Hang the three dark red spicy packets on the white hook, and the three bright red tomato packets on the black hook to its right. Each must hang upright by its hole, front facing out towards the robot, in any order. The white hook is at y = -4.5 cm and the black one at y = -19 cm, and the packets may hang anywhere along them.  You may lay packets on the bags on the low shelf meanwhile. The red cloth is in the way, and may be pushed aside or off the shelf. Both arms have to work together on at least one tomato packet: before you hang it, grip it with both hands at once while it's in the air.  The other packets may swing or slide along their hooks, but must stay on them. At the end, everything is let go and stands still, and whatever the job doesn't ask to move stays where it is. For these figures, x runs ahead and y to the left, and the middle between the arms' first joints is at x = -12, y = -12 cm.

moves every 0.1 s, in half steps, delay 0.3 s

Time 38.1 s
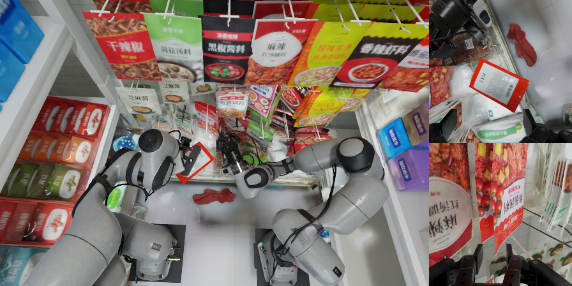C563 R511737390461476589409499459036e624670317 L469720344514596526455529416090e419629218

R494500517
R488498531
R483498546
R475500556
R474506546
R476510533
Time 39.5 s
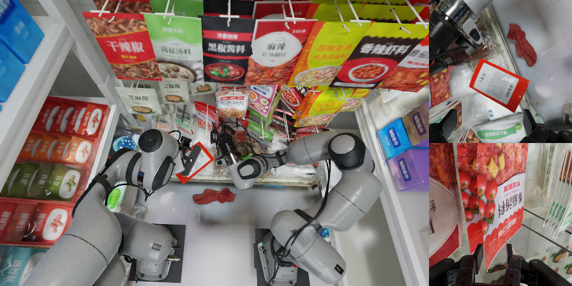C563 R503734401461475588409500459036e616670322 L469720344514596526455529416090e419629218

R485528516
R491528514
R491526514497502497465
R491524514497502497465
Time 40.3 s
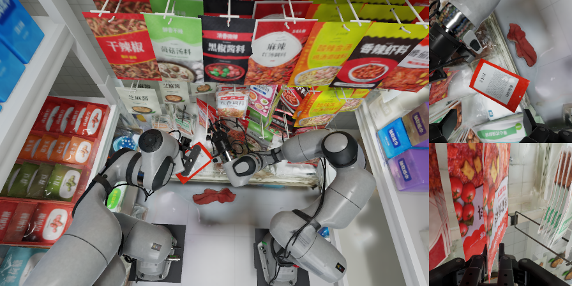C563 R498735404460475588409500459011e613672325 L469720344514596526455529416090e419629218

R502506493499500499495
R502504485
R503502465499492499496
R503500445499486499496
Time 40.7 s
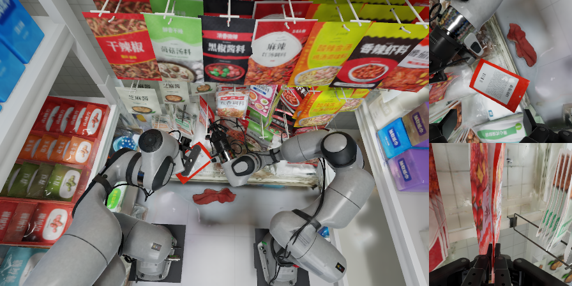C563 R497736404460476589409500459005e613674325 L469720344514596526455529416090e419629218

R506498421499474499496
R507498398500464500496
R507498379499458499496
R507498363499454499496
R506498366497454497496
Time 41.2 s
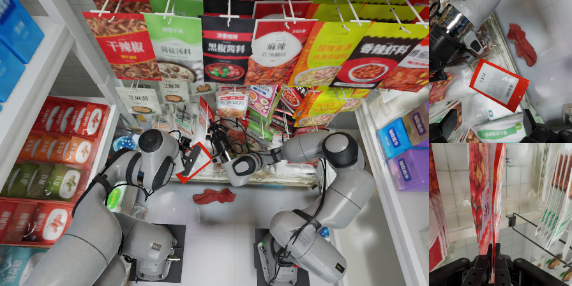C563 R497735403458475587410500456005e615674324 L469720344514596526455529416090e419629218

R508498373497452497496
R509496380499452496496
R509496383499452496496
R506496407499464496496
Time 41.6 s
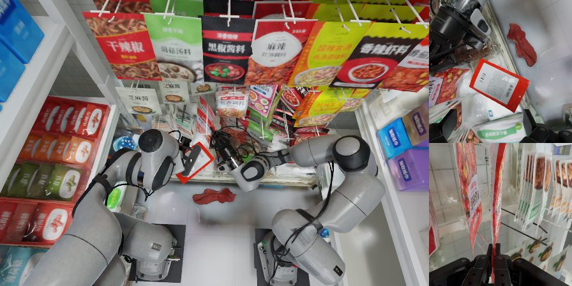C563 R498735390444474579419499442005e621671319 L469720344514596526455529416090e419629218

R504496431497474494496
R501492439497484497496
R501488436497486497496
R500482429499488499496e487444474
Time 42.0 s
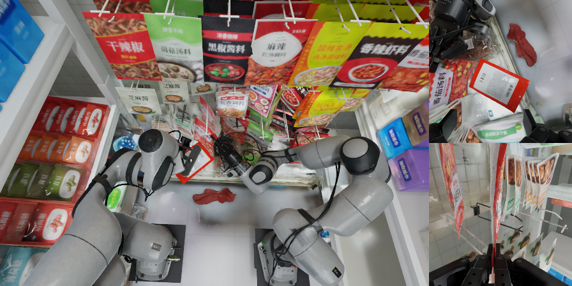C563 R499735380432474568429500429005e623664315 L469720344514596526455529416090e419629218

R501478425499488499496
R500474424499490499496
R500470424500490500496
R500470418501490499496
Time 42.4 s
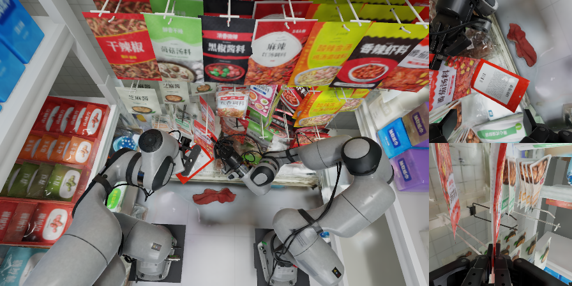C563 R499735376430475567431500428005e623661313 L469720344514596526455529416090e419629218

R500474418501492499496
R500478426501492499496
R503484429503492497496
R504488436503494497496
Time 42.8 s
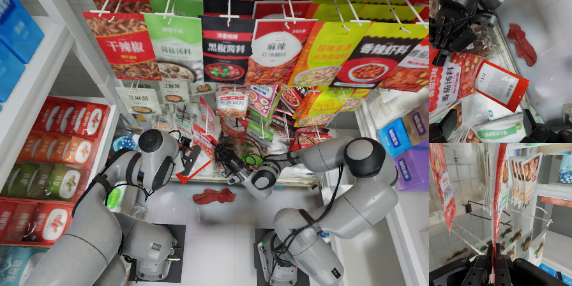C563 R499733371429476566432498427005e623659311 L469720344514596526455529416090e419629218

R512488448504496499496
R517488454
R520486457
R520482457506498500496
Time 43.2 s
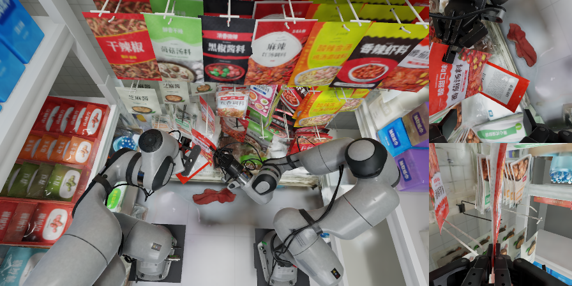C563 R497733364428477565433498425005e623658311 L469720344514596526455529416090e419629218

R520480460506498503496
R518478464506498503496
R518476470506496503496
R517474474508496503496
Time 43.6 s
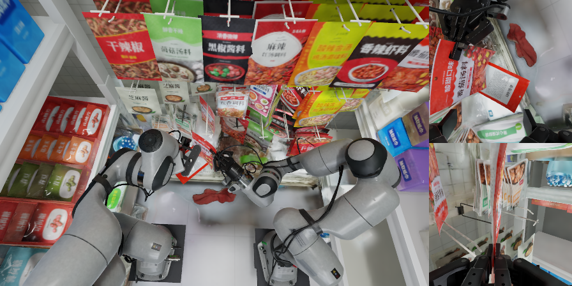C563 R497735361427479565433499425006e624658310 L469720344514596526455529416090e419629218

R517474474508496503496e499474482
R515476475506498503496
R516476477506498503496
R514480479
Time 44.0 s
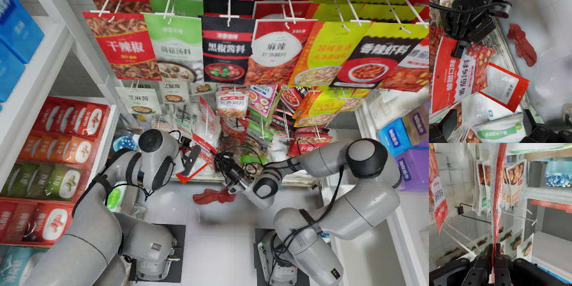C563 R498735360427479565434499425006e624658310 L469720344514596526455529416090e419629218

R510486485
R506492492
R503498497
hold
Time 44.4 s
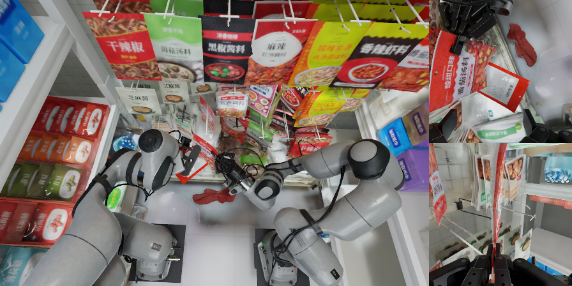C563 R499733358427476564434499425006e625657309 L469720344514596526455529416090e419629218

R497500503
R496500504
R496500504
R496500504
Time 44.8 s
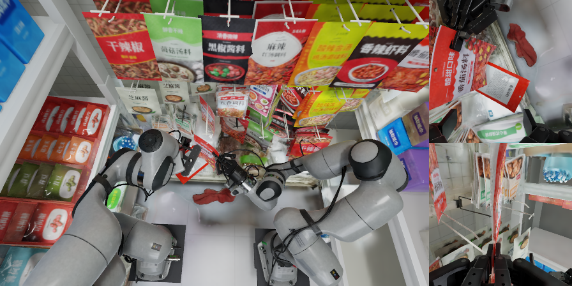C563 R500732356427476564434501425006e624654307 L469720344514596526455529416090e419629218

R496500504
R496500504
R496500504
R496500504
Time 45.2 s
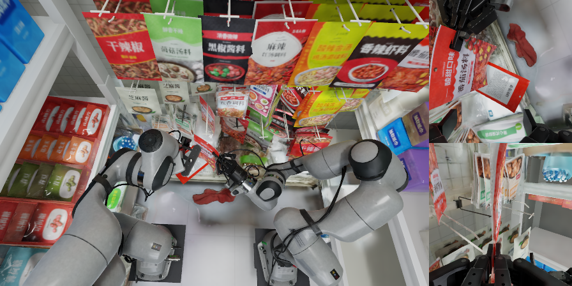C563 R500732356427476564434500425006e624654307 L469720344514596526455529416090e419629218

R503502500510502488496
R510504496521506475496
R516506491528508463496
R522506485534510455496
R528508480534510449496
R532510476535512446496
R535514476535512446496
R536522477533514445496
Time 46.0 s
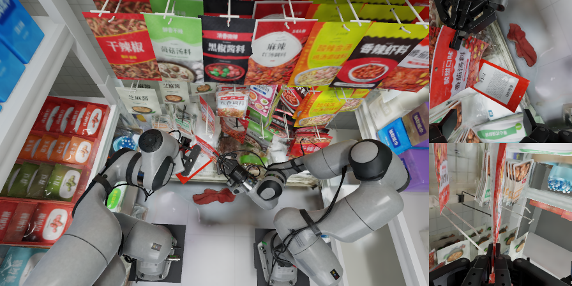C563 R501732357426477563433518428006e622651306 L469720344514596526455529416090e419629218

R536534483532514446496
R536544486532514446496
R537564490533514447496
R538586494532514446496e498518524
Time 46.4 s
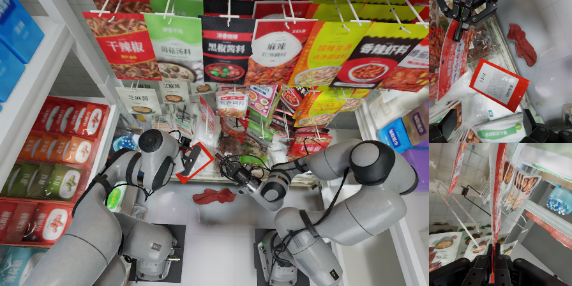C563 R504733354424483563437545437005e619644303 L469720344514596526455529416090e419629218

R533602497530512450496
R524608499529508454496
R514600503524504461496
R510606505524504464496
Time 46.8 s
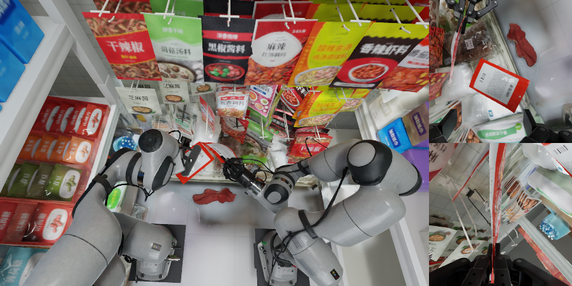C563 R510741353425490566447568450005e616642302 L469720344514596526455529416090e419629218

R508610503524504464496
R507608502523504465496
R510614502523504465496
R510616499524502464496
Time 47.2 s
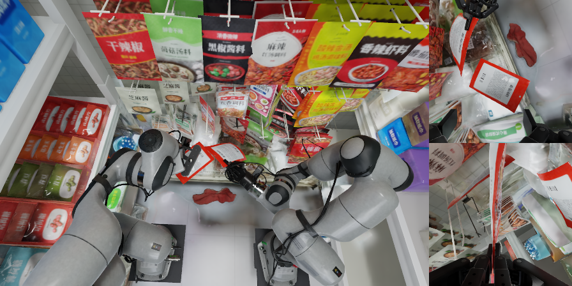C563 R514753354426496567460583460005e617648308 L469720344514596526455529416090e419629218

R510608499523502465496
R514606501523502460496
R517598501521500456496
R514576498517500462496e483532526
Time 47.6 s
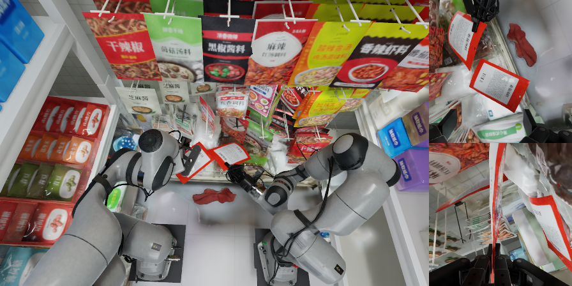C563 R516766355428500569472591471005e619659315 L469720344514596526455529416090e419629218

R516568499516498461496
R515562502513500461496
R517560503513500461496
R513552502508500465496
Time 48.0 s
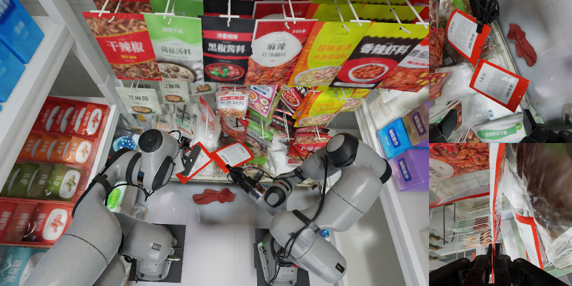C563 R519777356429504570487597481005e619667319 L469720344514596526455529416090e419629218

R508548500505500473496
R504544502501500480496
R504544502499500484496
R503546503499502484496
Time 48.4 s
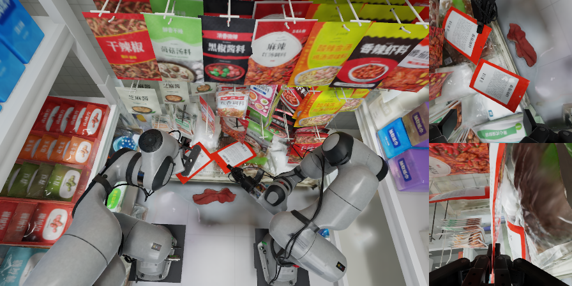C563 R521782358429508570499599487005e617667321 L469720344514596526455529416090e419629218

R501546501498502486496
R501548501499502487496
R500544497499502487496
R502540496499502487496
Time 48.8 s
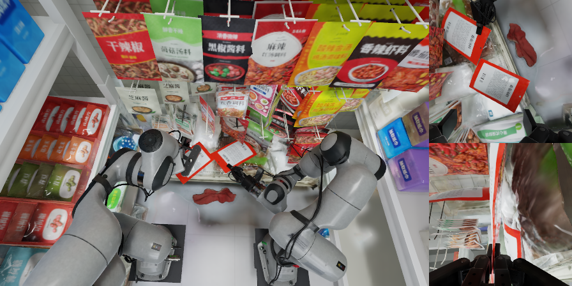C563 R521784360429510570502599488005e616668322 L469720344514596526455529416090e419629218

R503536492499502487496
R503532489499502487496
R503530489499502487496
R503530489498502489496
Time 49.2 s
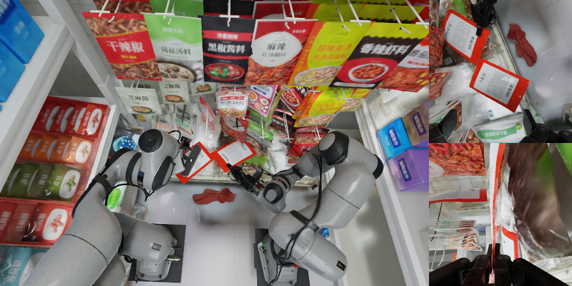C563 R520786361429510570502599488005e615669323 L469720344514596526455529416090e419629218

R502524490499502490496
R503520492496500493496
R503516492
R503512494
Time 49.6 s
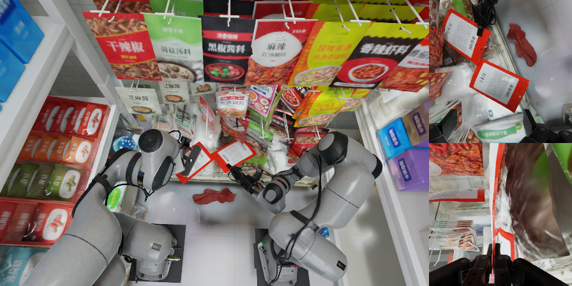C563 R521788361430511571505599489005e615670323 L469720344514596526455529416090e419629218

R503510494
R503508494
R502506496
R502506496
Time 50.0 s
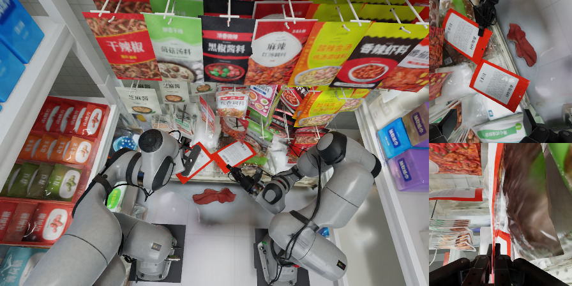C563 R520789361430513571507599489005e615670323 L469720344514596526455529416090e419629218

R502504496
hold
hold
hold
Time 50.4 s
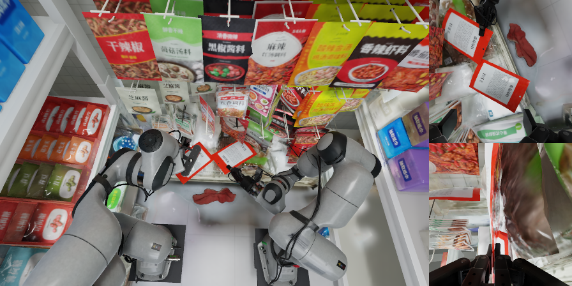C563 R521790360430514570508599488005e615670323 L469720344514596526455529416090e419629218

hold
R500502500500500503540
R500508500500500503540
R500508500501500501540
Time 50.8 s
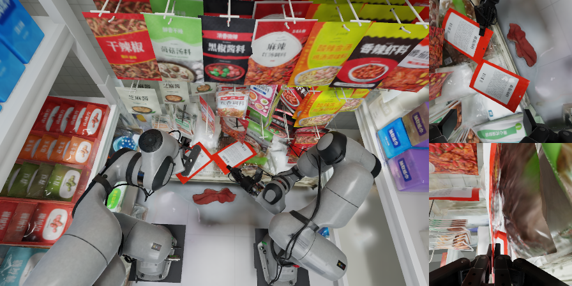C563 R521790360430515570508599488005e615670323 L469720344514596526455529416090e419629218

R497498506504502502528
R494490511507500502514
R494486517508500500500
R516480496508500500500
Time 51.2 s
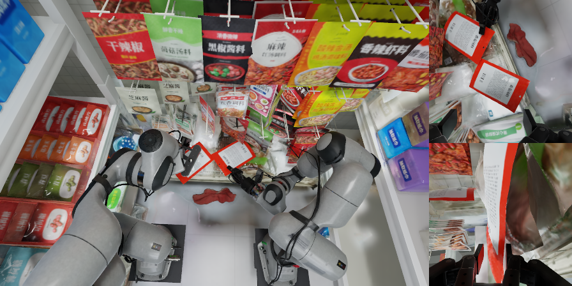C563 R522793358430517570508598484040e614671324 L469720344514596526455529416090e419629218

R536476474508500500500
R535476476508500500500
R550466459510500502500
R558454451511500503500
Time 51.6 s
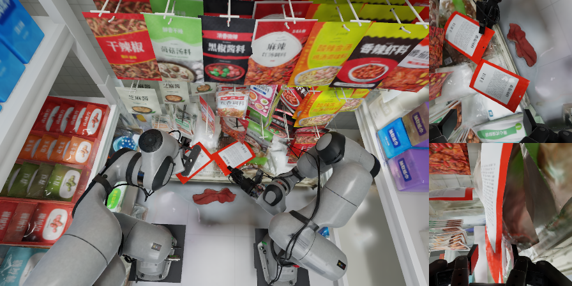C563 R522794357431517570508598483049e615672324 L469720344514596526455529416090e419629218

R548452461513500502500
R536452477513502502500
R520438489502504514500
R510424493493504525500
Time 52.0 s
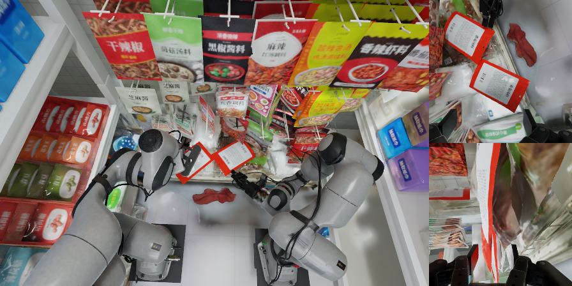C563 R528795351430518570508598482049e617672322 L469720344514596526455529416090e419629218

R507410493483506535500
R509400495477508540500
R497378511480512543500
R485364525483514543500
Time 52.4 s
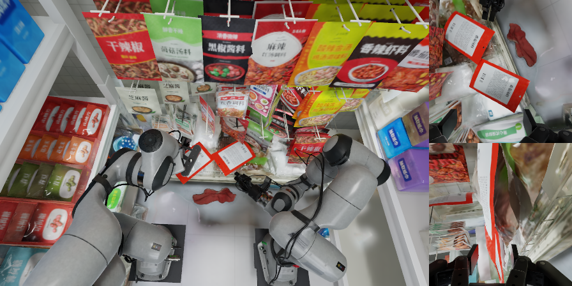C563 R531793348432518571501597477049e620670319 L469720344514596526455529416090e419629218

R464352550493516537500
R449350566499518528500
R442356576500518533487
R440364580500514538487
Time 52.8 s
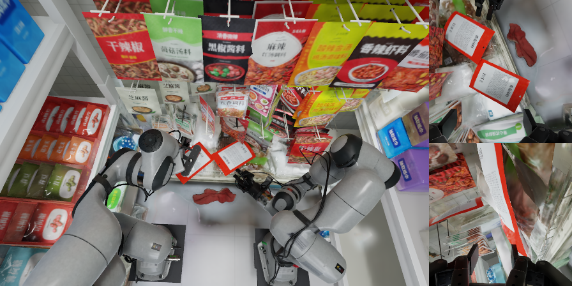C563 R530781350433513573479591464049e621662315 L469720344514596526455529416090e419629218

R455384575495512545489e486466485
R470402571494512549500e502488490
R482420569492512551500
R488430569492512551500
